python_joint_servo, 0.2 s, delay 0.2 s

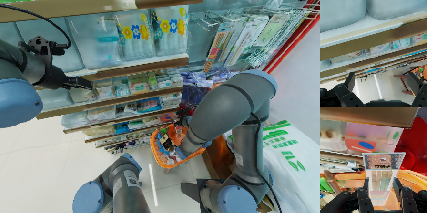R joints -54 -128 -142 27 84 10, 477 -134 769, 43 18 -88, 40 -92 1, 43. L joints -44 -55 -110 -84 70 41, 380 347 1271, 48 0 -88, -1 -100 -1, 87. Camera 70 7 1602, 56 2 -83, 3 -100 -1
right.servo_j([-0.945, -2.242, -2.473, 0.476, 1.467, 0.177])
right.gripper.move(0.043)
left.servo_j([-0.776, -0.955, -1.918, -1.467, 1.224, 0.723])
left.gripper.move(0.087)

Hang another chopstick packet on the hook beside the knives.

right.servo_j([-1.019, -1.938, -2.501, 0.283, 1.483, 0.129])
right.gripper.move(0.004)
left.gripper.move(0.088)
